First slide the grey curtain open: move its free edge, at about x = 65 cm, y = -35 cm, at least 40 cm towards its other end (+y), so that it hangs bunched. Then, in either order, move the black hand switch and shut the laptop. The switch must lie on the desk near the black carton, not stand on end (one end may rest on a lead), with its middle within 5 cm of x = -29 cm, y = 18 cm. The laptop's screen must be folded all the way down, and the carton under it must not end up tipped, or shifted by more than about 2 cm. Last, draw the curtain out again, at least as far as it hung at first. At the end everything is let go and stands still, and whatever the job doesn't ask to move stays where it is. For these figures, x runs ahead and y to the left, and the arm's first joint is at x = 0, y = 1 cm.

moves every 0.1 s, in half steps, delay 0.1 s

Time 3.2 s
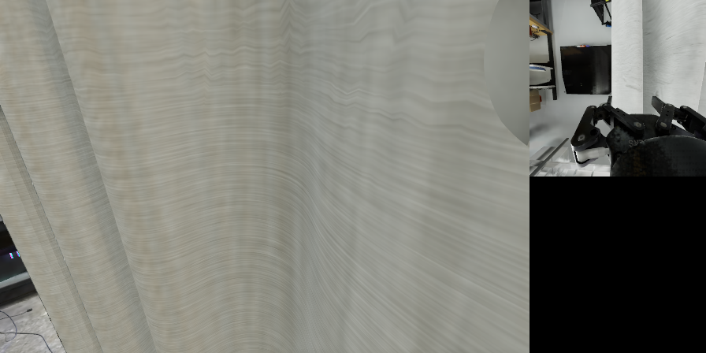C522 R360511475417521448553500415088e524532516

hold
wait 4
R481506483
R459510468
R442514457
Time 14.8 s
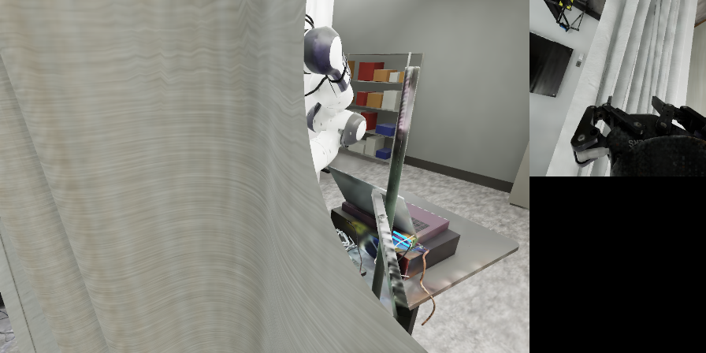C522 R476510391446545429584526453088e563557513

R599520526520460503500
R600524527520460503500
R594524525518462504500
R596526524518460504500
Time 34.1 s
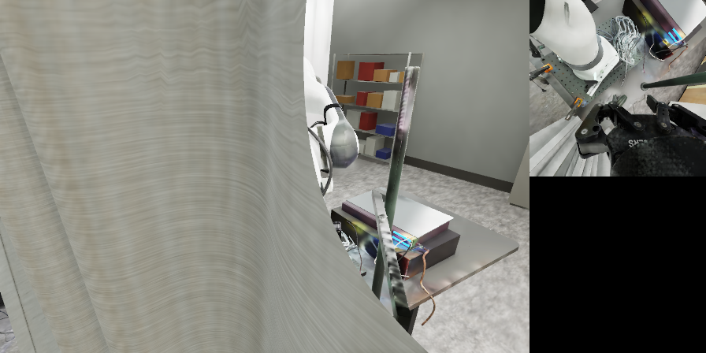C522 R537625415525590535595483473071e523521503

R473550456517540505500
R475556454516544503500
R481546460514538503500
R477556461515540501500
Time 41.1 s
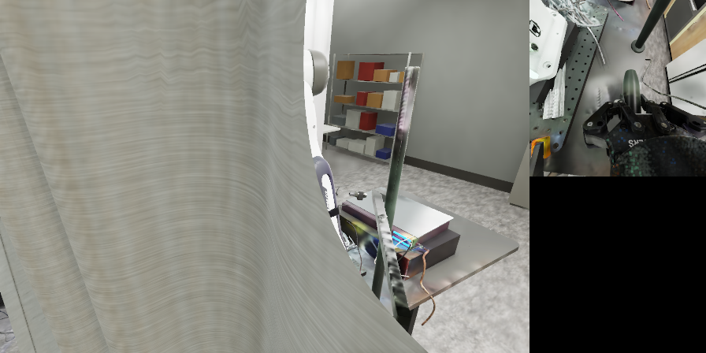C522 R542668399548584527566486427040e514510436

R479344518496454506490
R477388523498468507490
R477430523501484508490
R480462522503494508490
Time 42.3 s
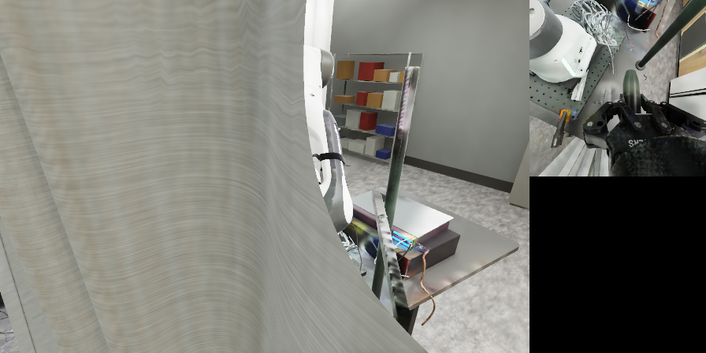C522 R539648402540585534580486441040e522507463

hold
hold
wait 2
R501472502499482498490
R500444506499466496490
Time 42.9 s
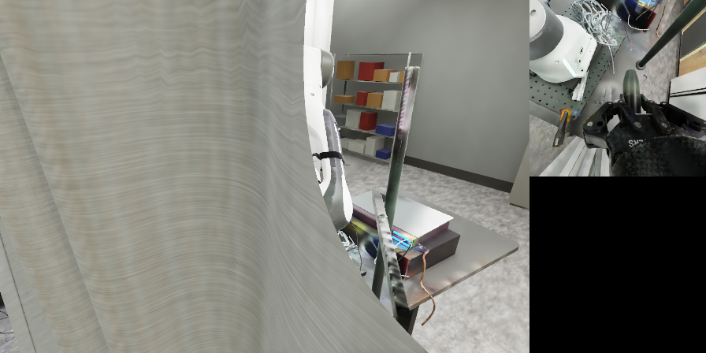C522 R539648403539585535580487442040e523507465

R504416511493454494490
R505400513488448491490
R508396529485444493490
R511398543482442496490
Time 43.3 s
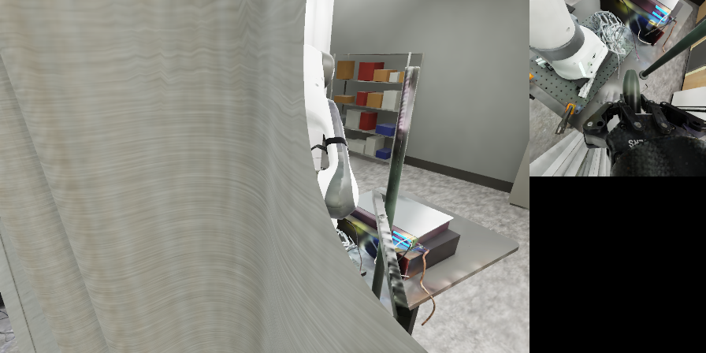C522 R539636406533584543591484461040e524509475

R516402560476442498490
R518406572475442501490
R518412589469444503490
R517420600466444506490e470652722
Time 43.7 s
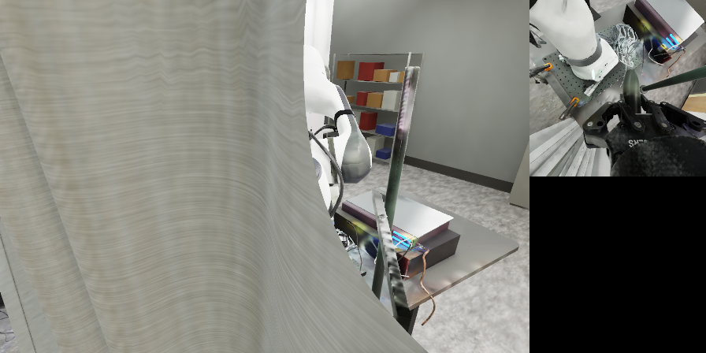C522 R542622416520587545598484488040e524518496

R516434601466450506490e455666704
R515448593467454508490
R512462579469460507490
R517472575469460509490
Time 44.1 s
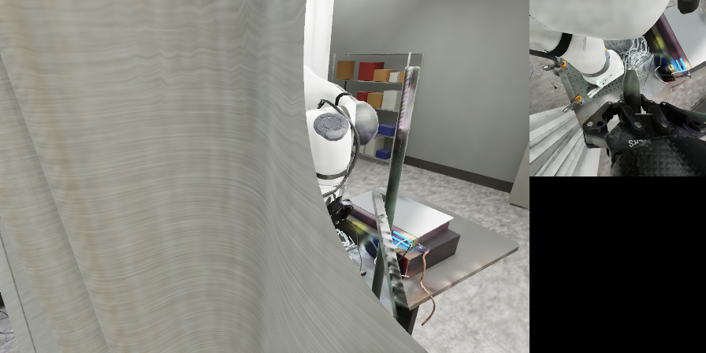C522 R545612431507593537599488512040e517537520

R525476574472462510490
R529480566476466509490
R544484567477466508490
R557488569479464508490
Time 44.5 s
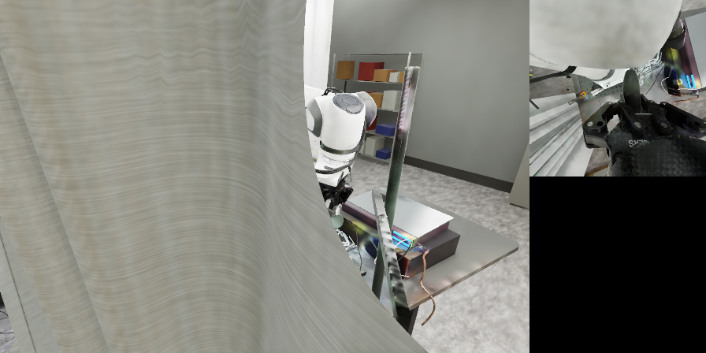C522 R546609442494596527595498530040e506554531

R559490563483466506490
R568494564484466508490
R577500565486464509490
R578502563489466510490e461486487
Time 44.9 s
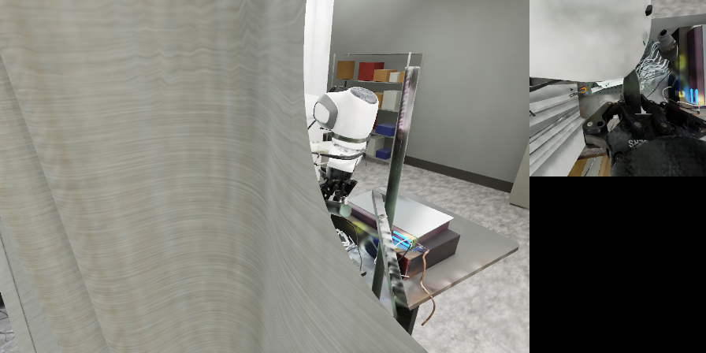C522 R552609451484597517589507544040e497563534

R584512561491466512490e475468484
R590520561493466511490
R599526560496464512490
R584520544501472508490
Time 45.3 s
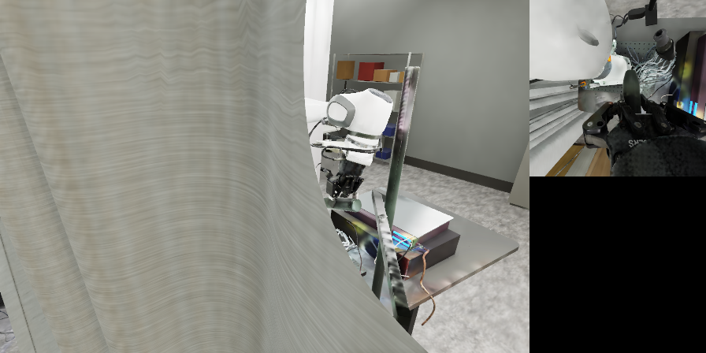C522 R560611459474596506581518556040e493564533

R588526538503472509490
R596534535507470508490
R606544538508466510490
R593536532509472507490
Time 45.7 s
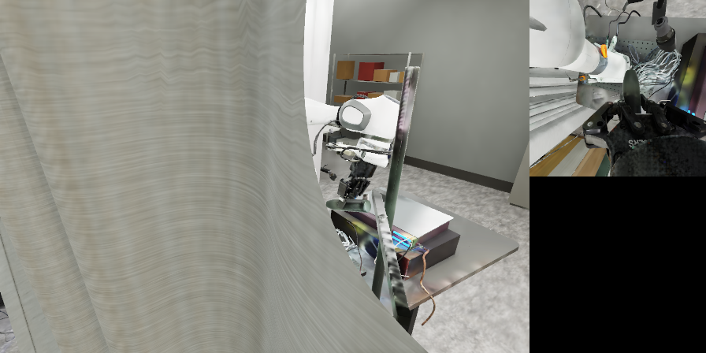C522 R569616463467594500573526564040e496560532

R594542523515470507490
R599548515520466508490
R606558510522462509490
R590544512522470507490
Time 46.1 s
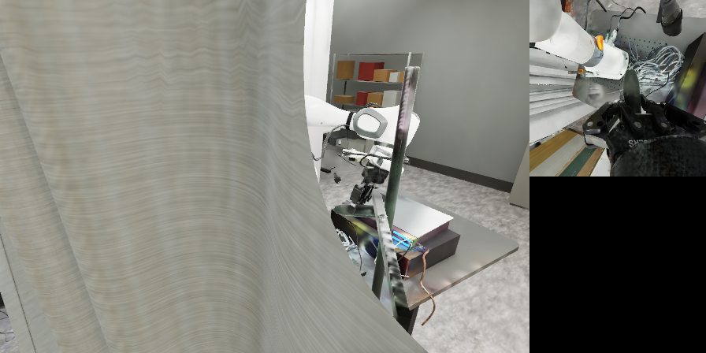C522 R577623464460592496563530572040e505554531

R586548503527470505490
R587552494532468501490
R591562486537466501490
R577548495532474499490
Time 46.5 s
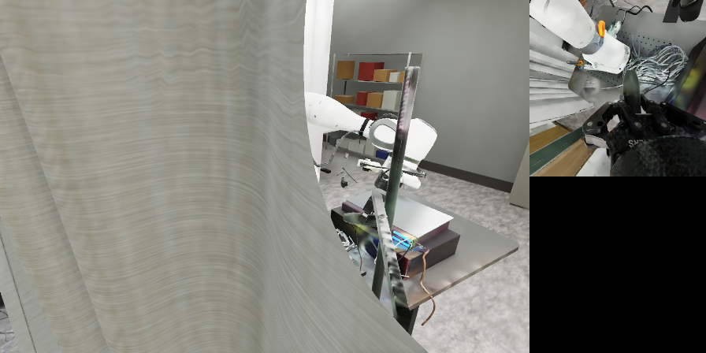C522 R585630461455589498552528580040e519548528

R576550487535476496490
R576552481538474493490
R577560472542472491490
R568548482535478491490e588442425
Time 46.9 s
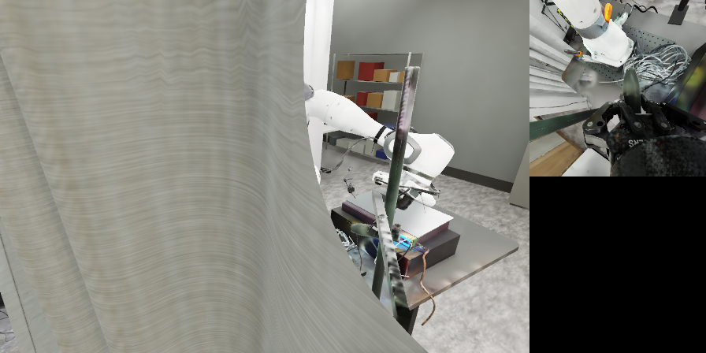C522 R590638455451587504544521587040e533544523

R569550479537478491490e591446418
R573552478538478488490
R577560472538476488490
R570548481534480488490
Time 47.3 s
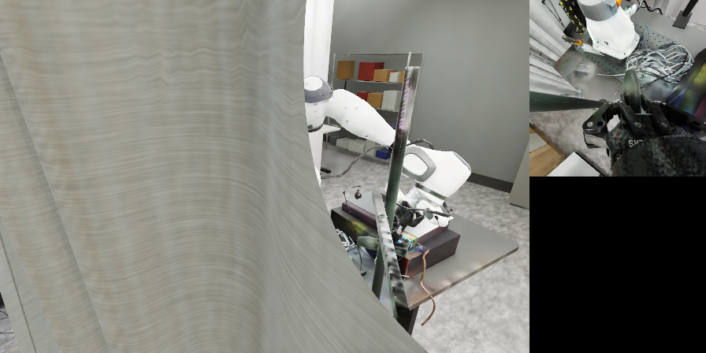C522 R594646448449585511537510592040e547541515

R569552479531482486490
R571558478529482485490
R574568475528482483490
R568554483524484485490
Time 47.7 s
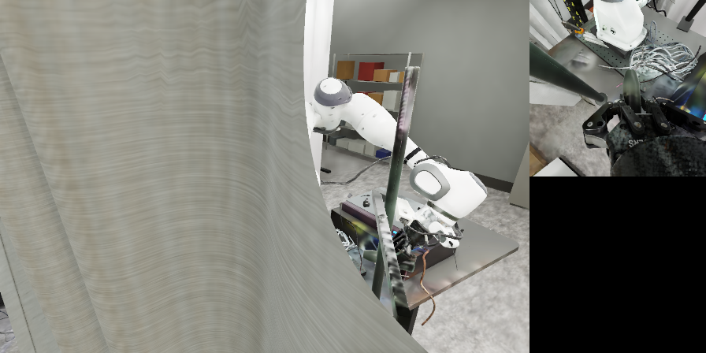C522 R598655442447583517532501595040e559542506

R561560486520488484490
R558570489515490484490
R554582491511490483490
R537586503507490485490
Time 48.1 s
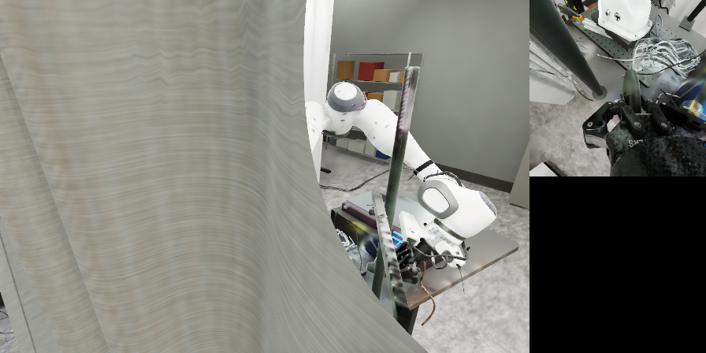C522 R600664439448582523531493595040e567546501

R527580516505490485490
R521566522503490486490
R519550529503490486490
R519538529503492484490
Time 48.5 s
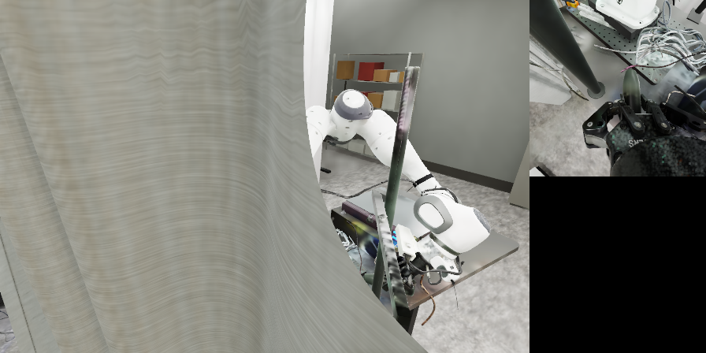C522 R598675440447582523530493595040e571551501

R519528529503492484490
R520520527505492483490
R525514523505492483490
R525512521504494482490
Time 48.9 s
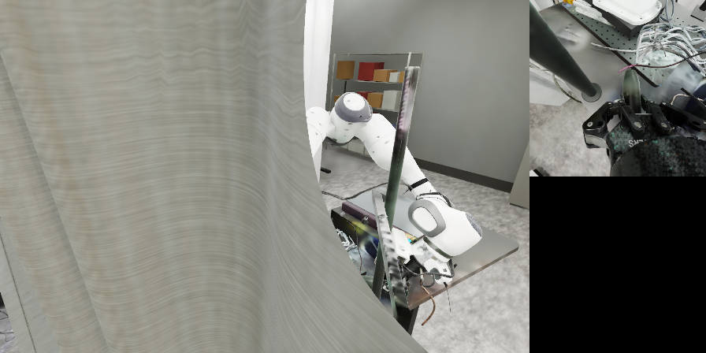C522 R596678443446581522530493595040e571552502

R525512521504494482490
R523512523505494483490
R522512526505492483490
R524512525503492484490
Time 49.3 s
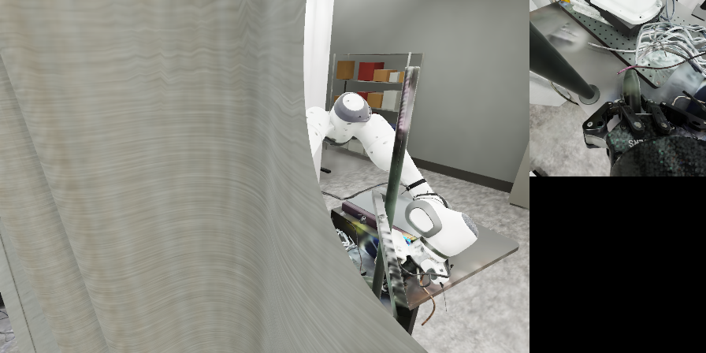C522 R595679444447582523530493595040e570552503

R525510523505492483490
R528510524505494483490
R527508522505494483490
R528508519505494483490
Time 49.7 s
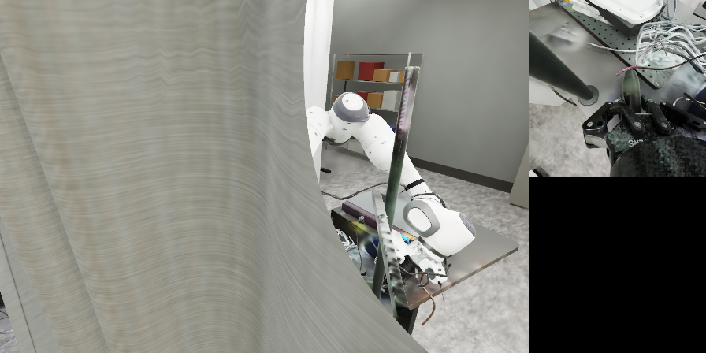C522 R594680444447582522530494595040e570552504

R528506519505494485490
R528506519505494485490
R528504518503494486490
R520500514503496490490
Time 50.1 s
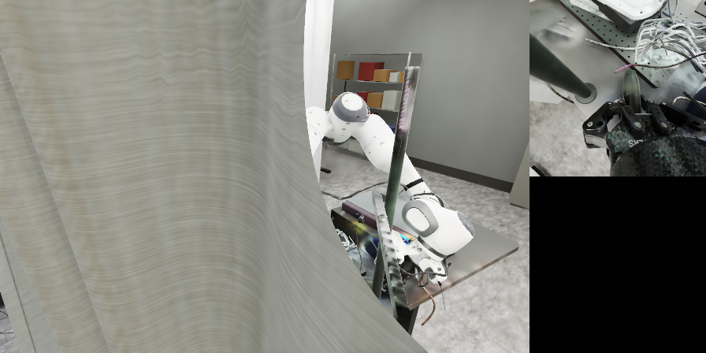C522 R596681445450584521528492596040e569552505

R515498512504498492490
R514498510504500494490
R511498507
R506498504
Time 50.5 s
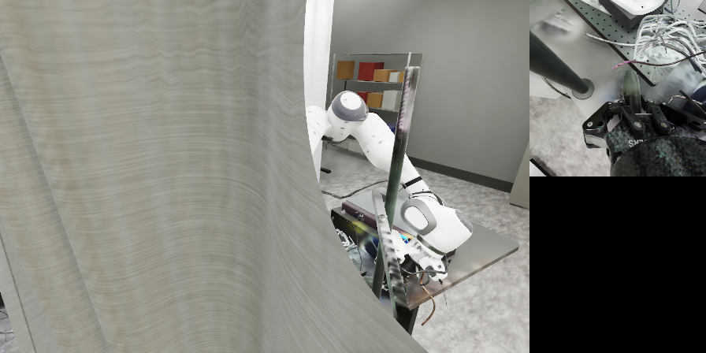C522 R598681447452585522526490596040e568551505

hold
hold
R497498497
R498498494
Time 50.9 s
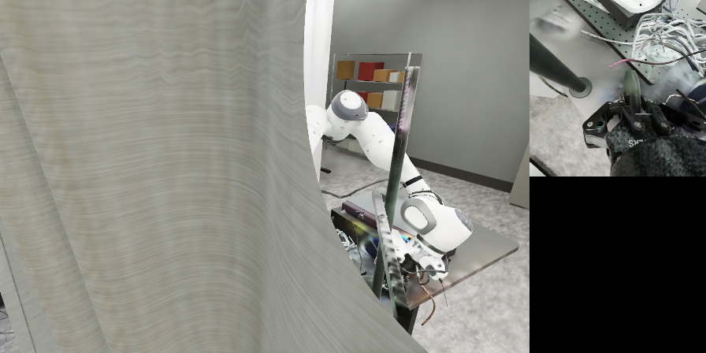C522 R598681447453585522526489596040e568551505

R498498494
R497498497
hold
hold
hold
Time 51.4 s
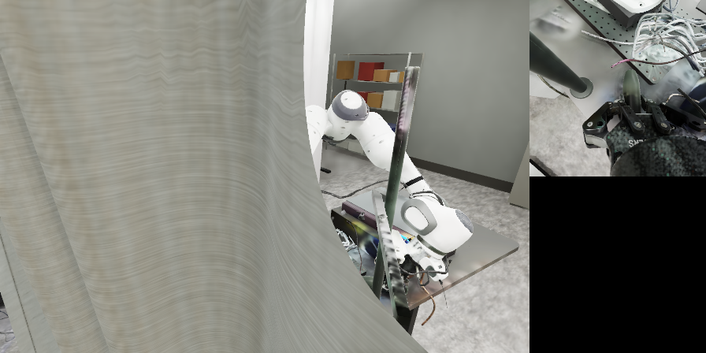C522 R598681447453585523527489596040e568551504

hold
R498498501499500503519
R498498501499500503519
R498498501499500503519
R497498499499500503512
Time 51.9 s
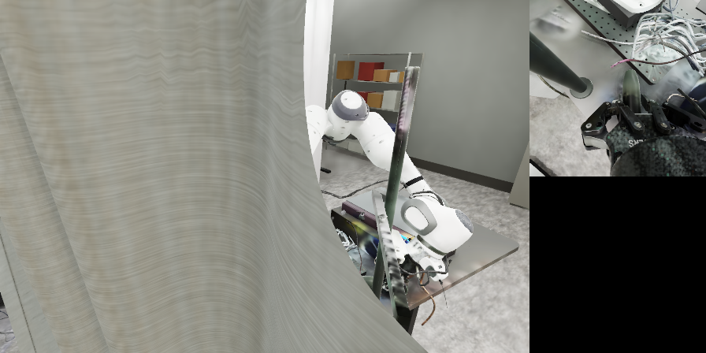C522 R598681447453585523526489596056e568551504

hold
hold
R505472492
R513444483497502503500
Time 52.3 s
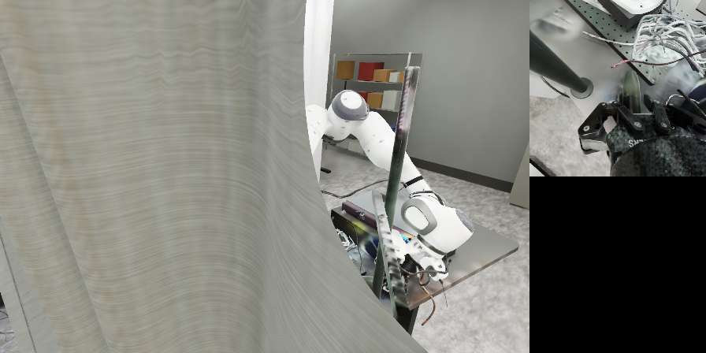C522 R598680446452585522526490596059e568550504

R520402478493504505500
R522374479489508506500
R516354490482510509500
R507346502476512511500
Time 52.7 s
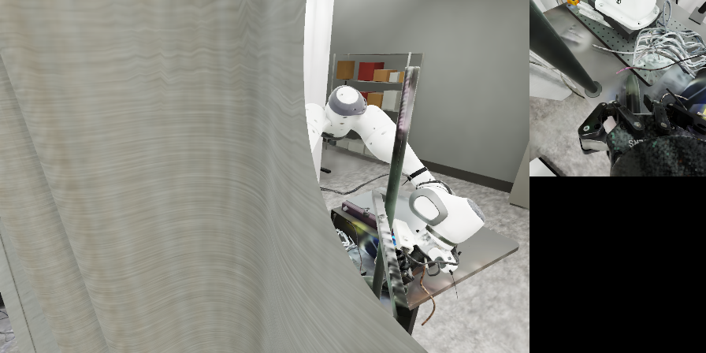C522 R600665441449584519528496596059e564545504

R495344515471514515500
R486346524466514517500
R477350530461516521500
R472354534456516520500e422490550
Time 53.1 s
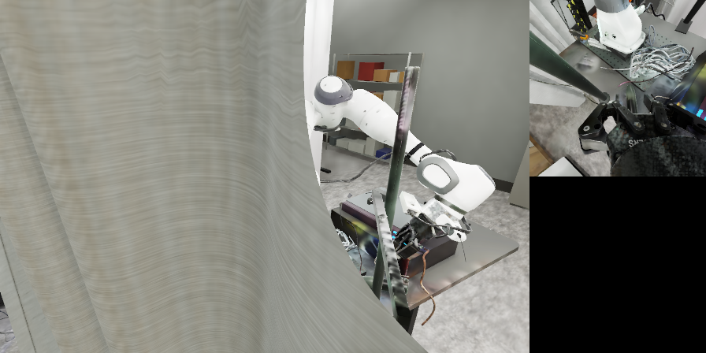C522 R598641443442581510535513593059e554539508

R469358537453516522500e426502553
R467362538452516520500
R462364537449516519500
R457364535449516517500
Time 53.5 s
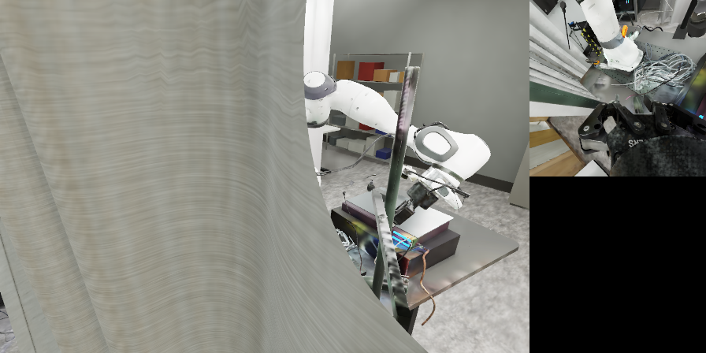C522 R592620448433575499540537584059e544537513

R449364529445516514500
R442364528445516512500
R434366524444516510500
R427368522445516507500
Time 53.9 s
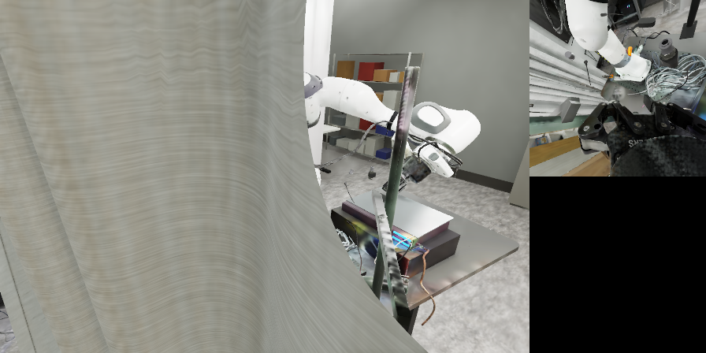C522 R583599451426567487543560567059e535539519

R419372517446516505500
R411376513448516504500
R403382508451516501500
R395390504454516498500
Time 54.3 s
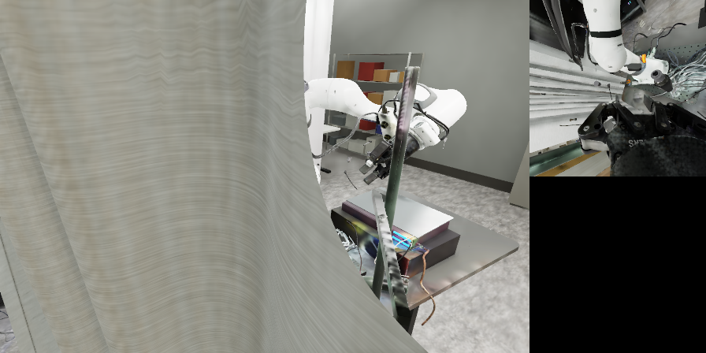C522 R571579451422558478545577545059e527544525

R387398499457516494500
R382404497459516492500
R378412492462514490530
R375416490464514490530
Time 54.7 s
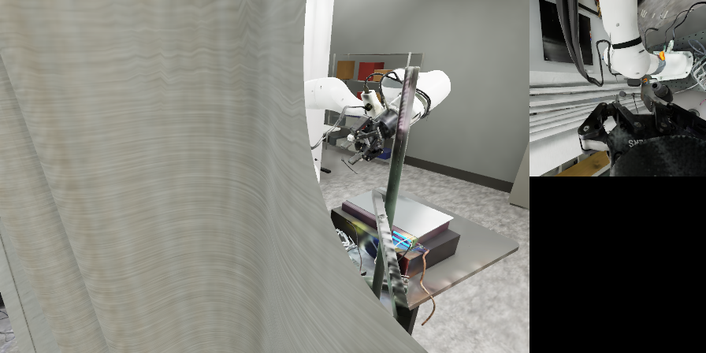C522 R555562448420554474549584523062e518549529

R371422485464514490527
R370426484464514488517
R370430477464512488508
R371432468461510487500e437554519
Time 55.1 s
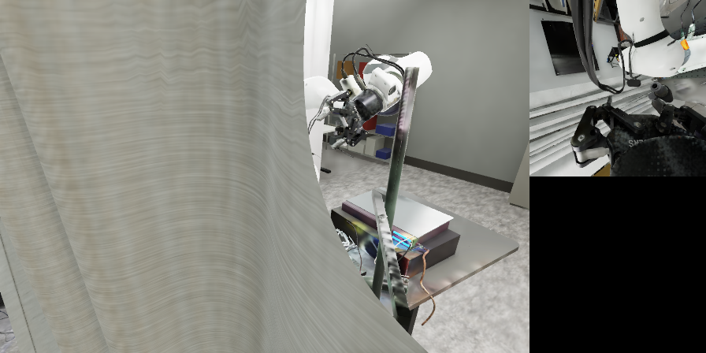C522 R536548444418551473552585502088e511554532

R386444467465506487500e437546515
R401456468468502488500
R412466468471500491500
R439480478480498492500
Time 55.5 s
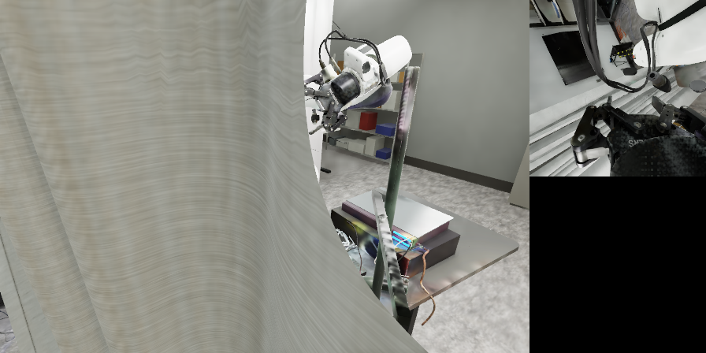C522 R520538439418549471555582484088e506557533

R440482477480498492500e452524503
R435478473478500491500e449522500
R426472465473500491500
R440482471479496490500
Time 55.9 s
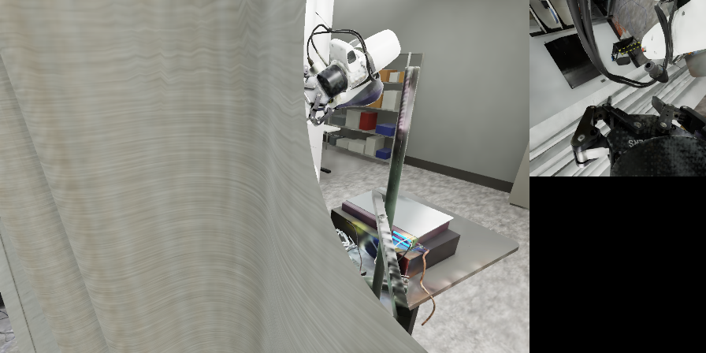C522 R510533435417546470554579472088e502558533

R438484470479496490500
R435482468478496491500e448522498
R425476464476498492500e445522497
R442488470482496492500
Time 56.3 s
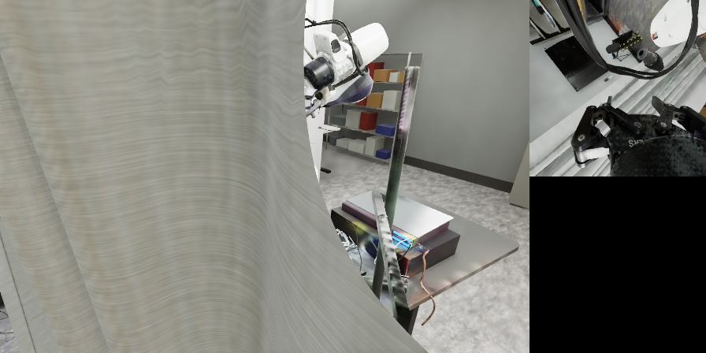C522 R501528431416544468554574461088e498558532

R440490464479494490500
R436488459478496491500
R427482457473498491500e452524496
R441492466480496492500e453522494
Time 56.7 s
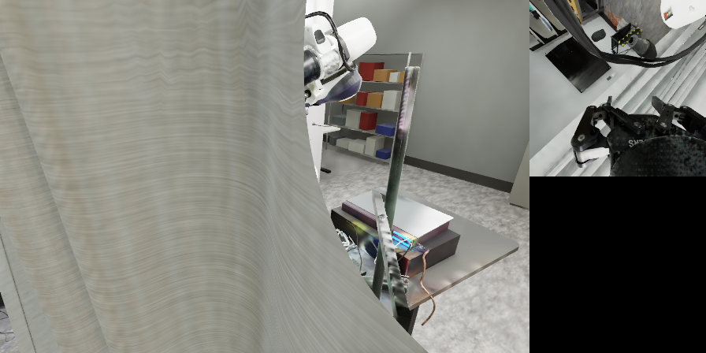C522 R491524425416542466554568451088e494558531

R441492462479496490500
R437492457478494491500
R427488452473496491500
R442496464479494490500
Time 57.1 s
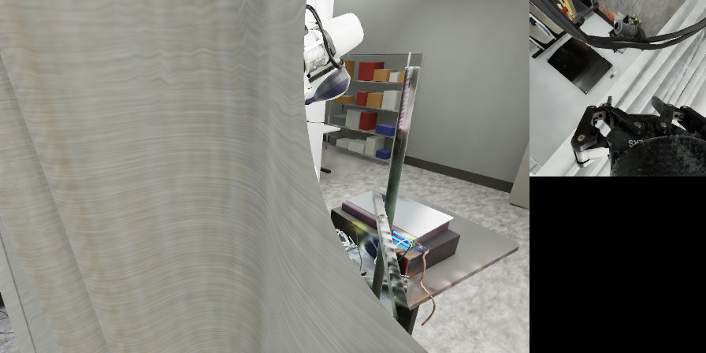C522 R481520420416540464554561442088e491558530

R441498462478494491500
R438494459476496492500
R428490454471496491500e463524497
R444498463479496490500e467522497
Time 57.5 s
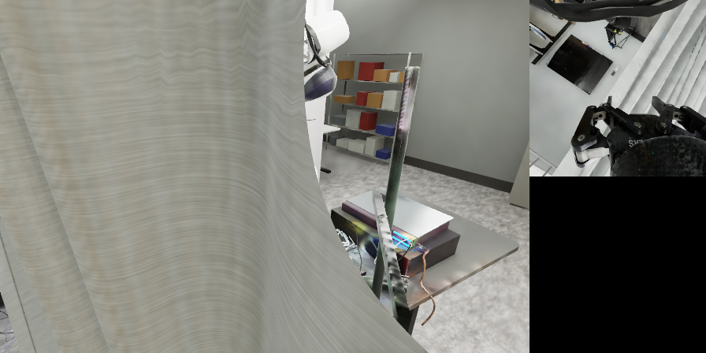C522 R471517414415537461553553434088e489559530

R441500462478494491500
R439498456475494490500
R428494450471496491500
R444502459478494491500
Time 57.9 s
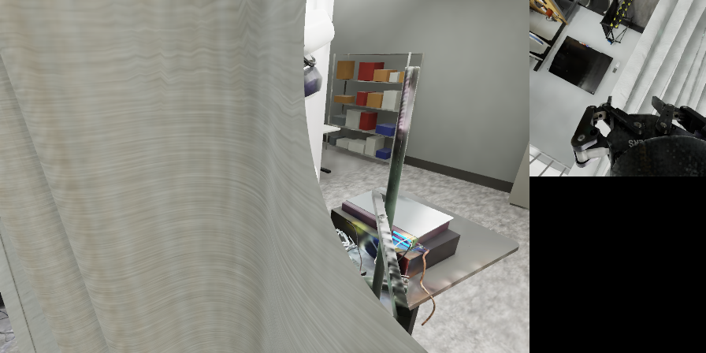C522 R461514408415533459552543426088e486559529

R444502457478494491500
R440500454475494490500e490514502
R430498449471496489500e492508501
R444502459478496491500
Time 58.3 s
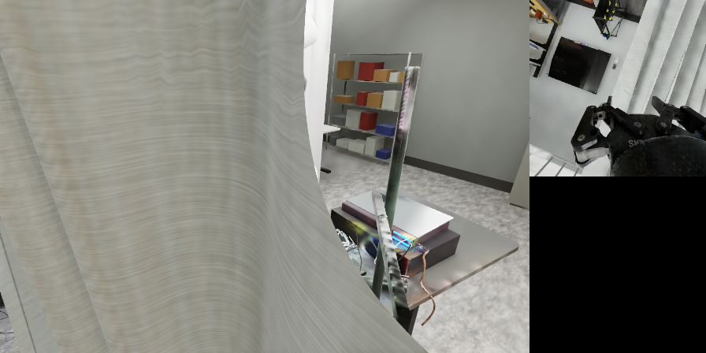C522 R451512402416530456553532421088e484559528

R442502459478496491500
R439500454476496492500
R432500448473498491500e499490496
R442504453478498491500e505486496
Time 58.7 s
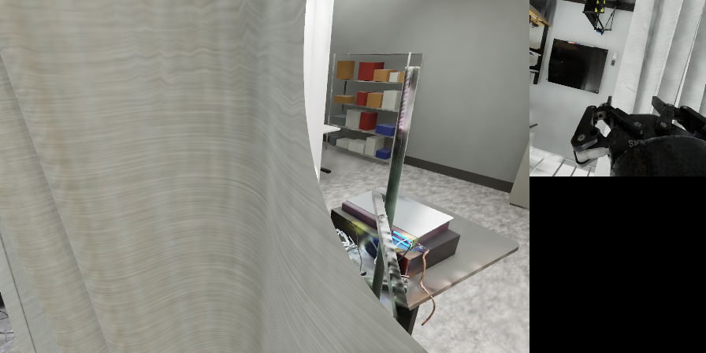C522 R442511397416526453552520417088e483559528

R449502459479498490500
R455500463482498492500
R458498466483496494500
R462498467485496493500
